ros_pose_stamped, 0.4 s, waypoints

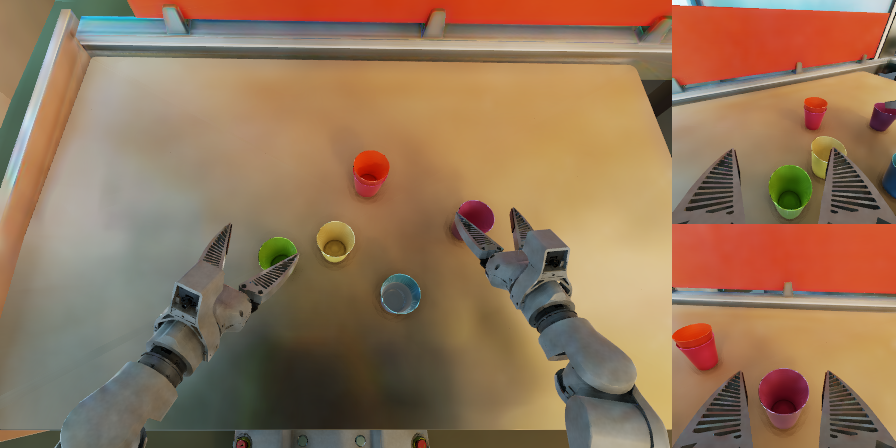R 628 -294 126, 86 9 -50, 11 -99 0, 103. L 547 136 183, 79 -35 -50, -40 -92 0, 119. Base. Camera 352 24 803, 36 -3 -93, 0 -100 3
right_pose: {position: {x: 0.6281, y: -0.2939, z: 0.1262}, orientation: {x: -0.865, y: -0.046, z: -0.499, w: 0.026}}
right_gripper: {position: 0.1029}
left_pose: {position: {x: 0.5472, y: 0.1359, z: 0.1835}, orientation: {x: 0.847, y: -0.176, z: 0.490, w: 0.103}}
left_gripper: {position: 0.1188}
base: {forward: 0.0000, left: 0.0000, turn_left: 0.000}

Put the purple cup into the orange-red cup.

right_pose: {position: {x: 0.6432, y: -0.2911, z: 0.0773}, orientation: {x: -0.865, y: -0.047, z: -0.499, w: 0.026}}
right_gripper: {position: 0.1044}
left_pose: {position: {x: 0.5472, y: 0.1361, z: 0.1834}, orientation: {x: 0.847, y: -0.176, z: 0.490, w: 0.103}}
